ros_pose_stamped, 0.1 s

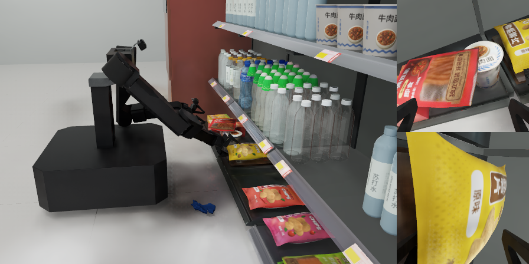R 587 37 84, 87 8 -49, 49 7 87, 83. L 435 235 218, 92 1 -38, -12 -94 -33, 99. Camera 142 -1757 858, 12 93 -34, 99 -13 0
right_pose: {position: {x: 0.5870, y: 0.0375, z: 0.0841}, orientation: {x: 0.575, y: 0.645, z: 0.368, w: 0.343}}
right_gripper: {position: 0.0831}
left_pose: {position: {x: 0.4351, y: 0.2349, z: 0.2182}, orientation: {x: -0.819, y: 0.144, z: -0.546, w: 0.104}}
left_gripper: {position: 0.0988}

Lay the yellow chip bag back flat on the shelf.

right_pose: {position: {x: 0.5903, y: 0.0403, z: 0.0819}, orientation: {x: 0.584, y: 0.640, z: 0.365, w: 0.341}}
right_gripper: {position: 0.0830}
left_pose: {position: {x: 0.4351, y: 0.2351, z: 0.2182}, orientation: {x: -0.819, y: 0.144, z: -0.546, w: 0.105}}
left_gripper: {position: 0.0987}
